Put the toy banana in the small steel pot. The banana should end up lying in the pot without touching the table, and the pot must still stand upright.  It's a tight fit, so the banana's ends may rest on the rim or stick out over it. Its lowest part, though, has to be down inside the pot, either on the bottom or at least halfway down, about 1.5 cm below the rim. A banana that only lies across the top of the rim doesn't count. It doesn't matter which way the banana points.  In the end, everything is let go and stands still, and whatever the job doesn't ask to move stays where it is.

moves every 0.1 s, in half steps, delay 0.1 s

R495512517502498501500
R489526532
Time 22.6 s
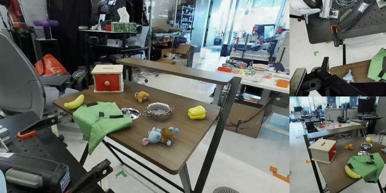C523 R465492336499596470442524578089e390394268

R477552570506490502500
R465576602508486501500
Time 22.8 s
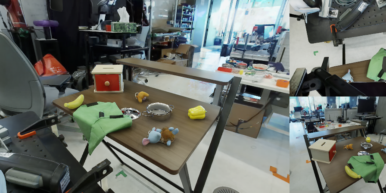C523 R464495340500596472440523576089e391394270

R454596628510482502500
R449608641511480505500
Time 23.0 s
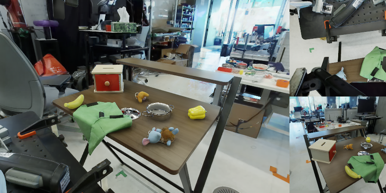C523 R462499347502596474437521574089e394394273

R448612647513478505500
R449612650515476506500
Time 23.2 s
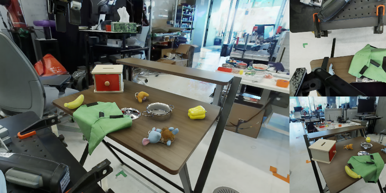C523 R457510359503597478430518569089e400394280

R452608653517474507500
R452606658516472509500
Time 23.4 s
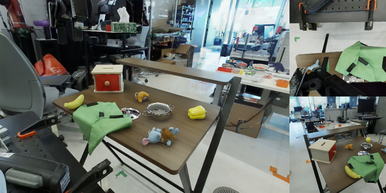C523 R453518370503598482425514565089e405395287

R452606658516470509500
R456610659517468507500
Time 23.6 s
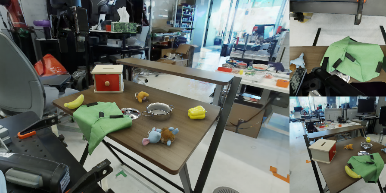C523 R448525380502599487421510560089e410397294

R459614657515468506500
R463620654515468506500
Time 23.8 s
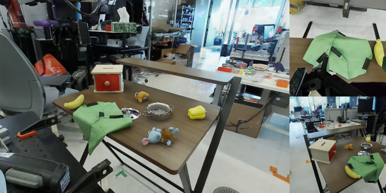C523 R446531388502599490417507556089e414399301

R467624645513470505500
R469630639513472505500
